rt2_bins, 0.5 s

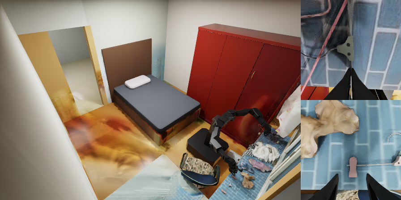R 633 -642 74, 53 0 -85, 0 -100 0, 48. L 642 351 16, 13 0 -99, 7 -100 0, 2. Base. Camera 665 -1975 1852, -62 50 -61, 63 78 0

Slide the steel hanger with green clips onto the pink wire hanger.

0 133 127 93 130 124 128 135 165 111 140 131 137 123 255 128 128 128
